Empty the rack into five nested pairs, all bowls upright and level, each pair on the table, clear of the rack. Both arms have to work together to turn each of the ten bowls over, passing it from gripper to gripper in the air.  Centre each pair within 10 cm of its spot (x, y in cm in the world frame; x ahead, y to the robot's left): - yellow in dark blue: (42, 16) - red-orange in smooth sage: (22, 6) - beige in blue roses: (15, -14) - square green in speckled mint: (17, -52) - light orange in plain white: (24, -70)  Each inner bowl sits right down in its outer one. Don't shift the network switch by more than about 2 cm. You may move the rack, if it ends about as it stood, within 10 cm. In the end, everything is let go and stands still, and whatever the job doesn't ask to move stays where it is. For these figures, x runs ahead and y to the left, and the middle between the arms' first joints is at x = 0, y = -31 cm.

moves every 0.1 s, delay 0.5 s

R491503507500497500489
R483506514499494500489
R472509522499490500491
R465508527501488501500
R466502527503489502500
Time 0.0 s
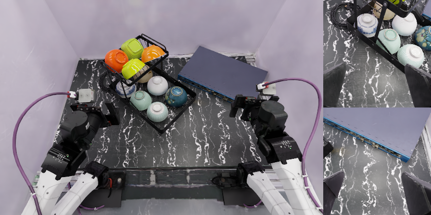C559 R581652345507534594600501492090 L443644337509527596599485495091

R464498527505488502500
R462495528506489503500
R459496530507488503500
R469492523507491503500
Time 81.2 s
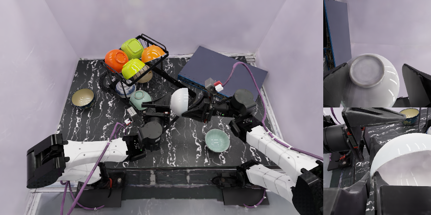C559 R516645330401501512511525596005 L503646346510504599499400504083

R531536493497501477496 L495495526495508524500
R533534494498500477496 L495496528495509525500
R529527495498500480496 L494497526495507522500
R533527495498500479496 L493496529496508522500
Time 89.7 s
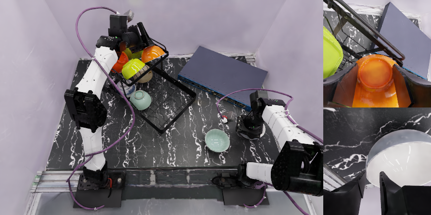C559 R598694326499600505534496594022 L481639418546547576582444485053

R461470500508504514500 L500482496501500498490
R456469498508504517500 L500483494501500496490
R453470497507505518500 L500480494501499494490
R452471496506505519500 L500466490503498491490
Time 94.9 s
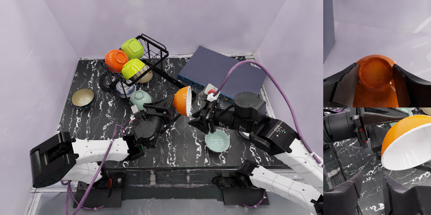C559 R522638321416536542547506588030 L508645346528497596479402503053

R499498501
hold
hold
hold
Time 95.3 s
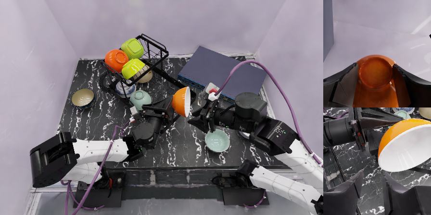C559 R521637322416533543548506588030 L507646345527497596477403503053

hold
R498505505500499501500
R496509510501499502500
R492511512501498503500
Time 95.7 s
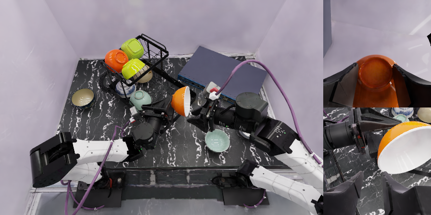C559 R521636322416531544548506588030 L506646345527496596475403503053

R489509512502497504500
R486502509502496504500
R486500507502496503500
R490498505502497503494
R492498502501498502494
R496496499501498502500
R497497498
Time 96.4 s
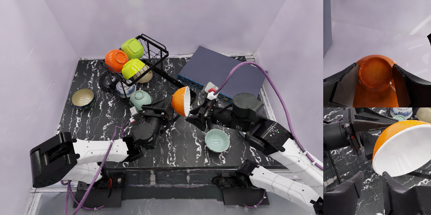C559 R519639325415529544548506588030 L506646345527496596475403503053

R498498499
R498499499
R498499499500498501484
R499499499500499501484
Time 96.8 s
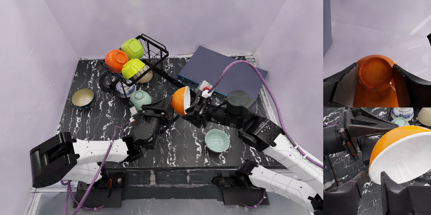C559 R516640328415528544547507588025 L506646345527496596475403503053

R499500498500499500489
R499500498
hold
hold
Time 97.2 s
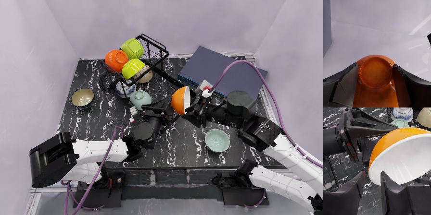C559 R516640328414527544547507588022 L506646345527496596475403503053

R500501500500500500493
R500501500500500500493
hold
hold
hold
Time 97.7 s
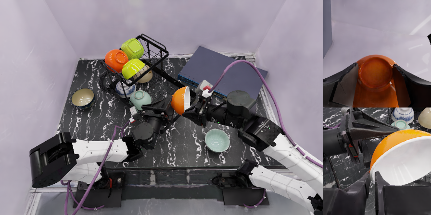C559 R516639328414527543546507588007 L506646345527496596476403503053

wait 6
L501500500500500500514
L501500500500500500514
L501499500500500500513
R500498500
R500497500
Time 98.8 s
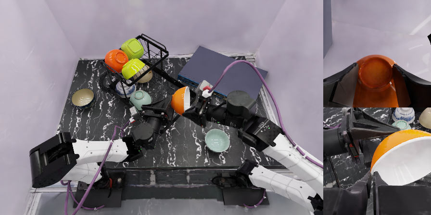C559 R516640327414527543546507589004 L506646345526496596476403503053

R500497500
R500497500
R500497500
R500497500
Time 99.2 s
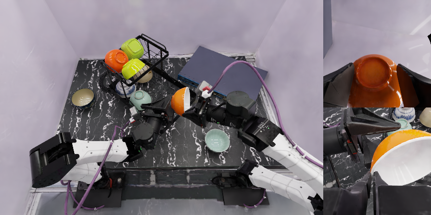C559 R516641327414527542546507589004 L506646345527496596476403503066

R503496499 L498500501500500500514
R507495498 L495501502500500500514
R517499498499500495497 L490500504502502506510
R526503497498501490497 L485501505503504513500
R537509497497501483497 L480504506505505520487
R542514495496501479497 L479508506506506525487
R536514493497499481497 L488514503504506524490
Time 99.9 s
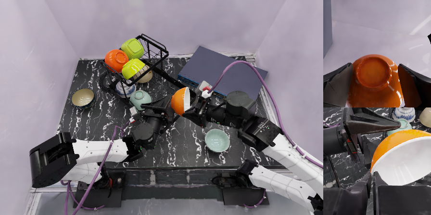C559 R516641327414527542546507589004 L506646345527496596476403503075

R537519491496499480497 L491519502503507527462
R539523490495498479497 L491520501503507528462
R535518491495498481497 L490519502503506526473
R537519492495498480497 L487517502504506525500
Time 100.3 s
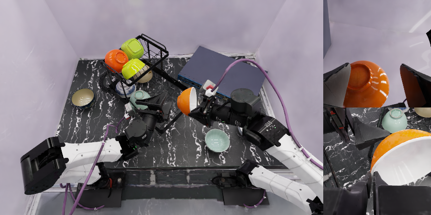C559 R523642328418536545550505587004 L501641346529494596480402499072

R538520492494498479497 L488518501504507527500
R535519493494498481497 L489519501503506525500
R539519493494499480497 L487517500504507525500
R541519493494499479497 L487515499504508526500
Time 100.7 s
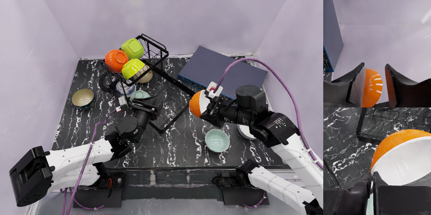C559 R535647328428552546553499585004 L496641348534494594497400495030

R538517494495499481497 L488514500504507524500
R541517494494499479497 L487511499505507524500
R543517494493498478497 L488506498506508524500
R540514494494498480497 L488503499506507521500
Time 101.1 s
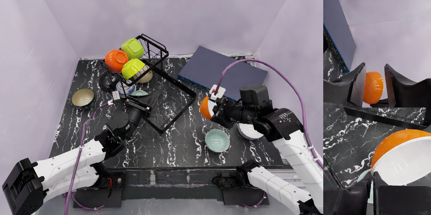C559 R544652328438565544553494585004 L492641348538496593512401491030

R543515494493499480497 L486499498507507521500
R544515493493498479497 L486499497507507522500
R541514493493498481497 L486500498506507520500
R543515493491498480497 L485499497507507521500
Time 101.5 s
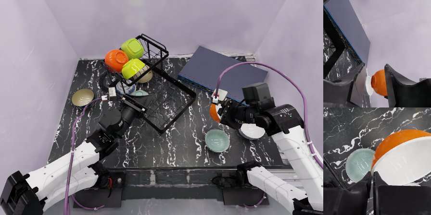C559 R556659328452578540552488585004 L486643348543501590532406486030

R545517492491498479497 L484501496507507522500
R542517491490499480498 L485501496507507521500
R544519490489499479497 L484500495507507521500
R545523488487499479498 L483499494507508522500
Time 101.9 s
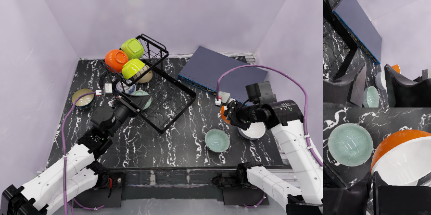C559 R568664328468587537551483585004 L481643348547505588547414480030

R542524487487499481497 L485500494507507520500
R541525488487499481497 L482499493508508522500
R538523490488498482497 L479500491509509524500
R528517492491498487497 L475499490509509527500
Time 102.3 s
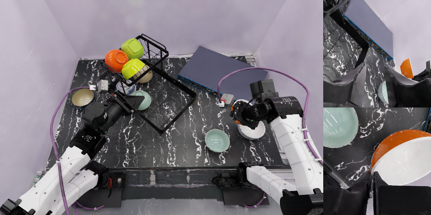C559 R580667330484593534548477585004 L475642347550508586559424473030

R519511493493499491498 L474498487510510528500
R510505494496499495497 L476500484510511529500
R506504493496499497498 L476503483510511529500
R504505492495500498497 L479505482509511528500
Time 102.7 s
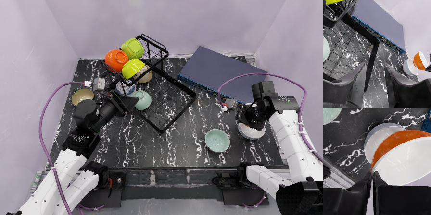C559 R590672328498596526545477586004 L470642346552511585568435467030

R504505491495500498498 L483504482508510525500
R503505491495500499498 L487503484507510521500
R502504491496500499497 L492504489504508515500
R501503493497500500498 L493504491503506513500
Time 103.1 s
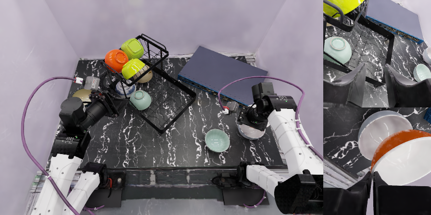C559 R596675329507597523541476588004 L460639343553517583580458457030

R500502494 L495502492503506511500
R500500496 L493499492504505510500
R500500498 L492498492504504510500
L493498492504504509500
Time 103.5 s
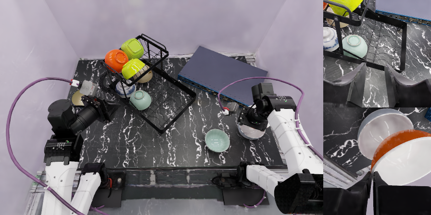C559 R596676328509597522541477588004 L454638338554521582584480450030

L495498492504504509500
L496499494503504507500
L498499497502503505500
L499499499502503503500
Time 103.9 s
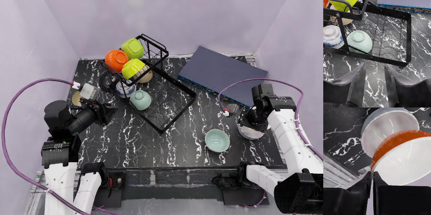C559 R597676326509598519541479589004 L452639336554524581584489447030

L500499500501502502500
hold
hold
L500498500
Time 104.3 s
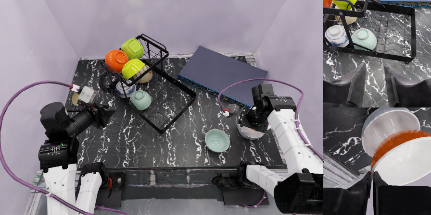C559 R597676326509598519541479589004 L450639334554526580584497445030

hold
hold
hold
L499501501
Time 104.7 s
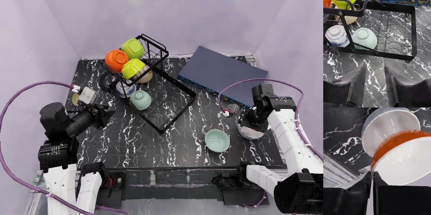C559 R597676326509598519541479589004 L450639333554526580583498444030

hold
hold
hold
hold
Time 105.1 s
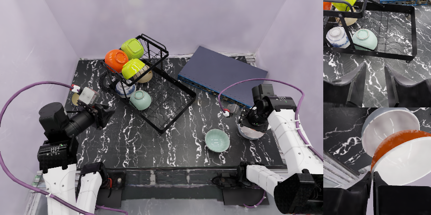C559 R597676326509598519541479589004 L450638333555525580582500443030

hold
R500508501
R501517501
R501525501501500499497
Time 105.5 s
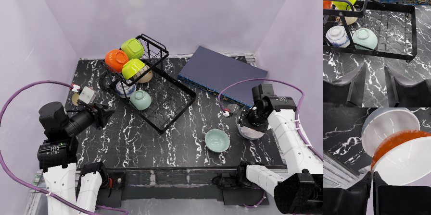C559 R597676326509598519541479589004 L450639333555526580583499444030

R501526504
R501525508504500498497
R500524510505500499498
R500520511505500499498
R501516510504500499497
R500513509504500499497
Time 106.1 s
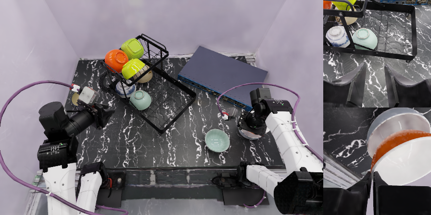C559 R597682324509598516541482589004 L450638333555526580583499444030

R500514507
R500510505
R500509504
R499508503
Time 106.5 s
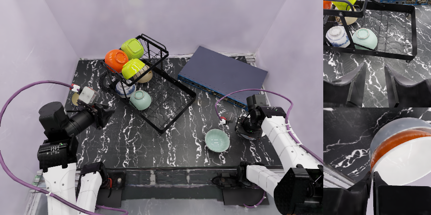C559 R597690324509598517541481589004 L450638333555526580583499444030

R498507502
R498507502499500500514
R498507501499500500507
R498507501498500500506
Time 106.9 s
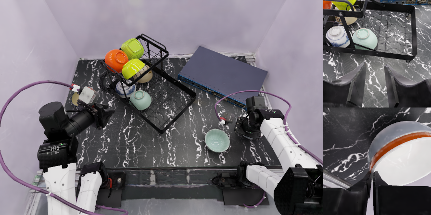C559 R598692325511597520541477589004 L450638333555526580583499444030

R498503502
R498500502
R498498501
R499498501
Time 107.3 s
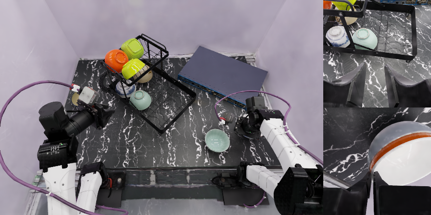C559 R598693326511597521540477588009 L450638333555526580583499444030

R500496501501500500505
R500494501501500500505
R500489500
R499484499
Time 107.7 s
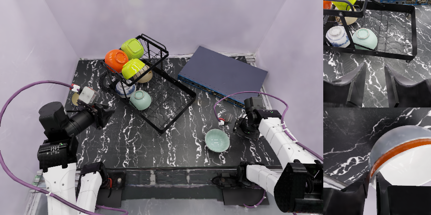C559 R598695326511598519541478589011 L450638333555526580583499444030

R499477498
R498472498
R487474503503500505500
R475478508503499509500
